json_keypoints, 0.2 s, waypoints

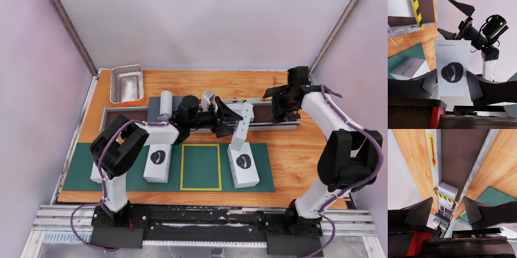R 426 -248 126, 47 4 -88, -85 -22 -47, 85. L 311 -104 180, 24 -96 -13, 8 -12 99, 79. Camera -111 20 855, 50 4 -86, 5 -100 -2
{"right": {"points": [368.8, -253.7, 231.9, 470.4, -236.6, 151.0, 380.8, -260.0, 101.6]}, "left": {"points": [281.5, 11.4, 195.7, 314.6, -109.7, 228.6, 307.0, -98.0, 130.7]}}

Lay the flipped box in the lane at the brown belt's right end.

{"right": {"points": [325.6, -266.2, 251.3, 436.9, -220.5, 199.2, 368.2, -257.0, 127.6]}, "left": {"points": [287.6, 11.8, 203.5, 310.1, -107.0, 244.2, 307.8, -105.5, 157.4]}}
